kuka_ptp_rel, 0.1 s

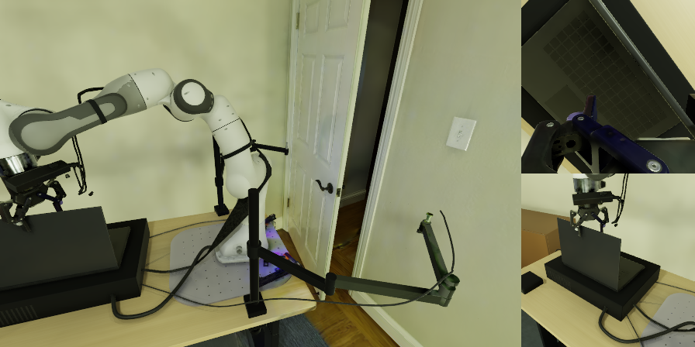R joints 143 28 52 -89 -21 103 57, -52 639 289, -1 -6 -100, -78 63 -3, 83. Camera -830 206 740, 87 -26 -43, -28 -96 0

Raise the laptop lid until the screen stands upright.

PTP_REL {A1 -2.55, A2 -0.37, A3 0.13, A4 -1.38, A5 -0.17, A6 1.76, A7 -5.13}
GRIP(83.4)
